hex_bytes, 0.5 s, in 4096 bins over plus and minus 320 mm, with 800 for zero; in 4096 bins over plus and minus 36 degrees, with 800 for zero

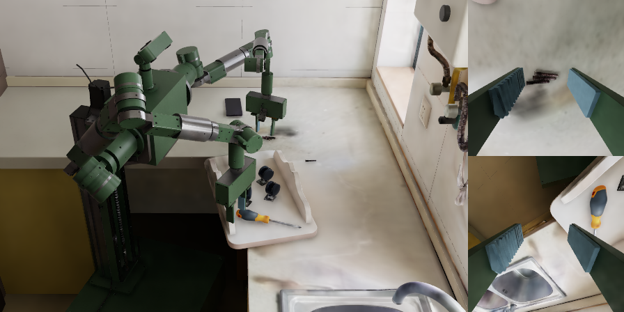R 6 1058 1256, 0 100 0, 50 0 86, 59. L 124 1176 1902, 0 100 0, -91 0 42, 56. Camera 1226, 0 56 83, 100 0 0

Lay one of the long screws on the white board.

80080080080080080050F80180685080280290A586
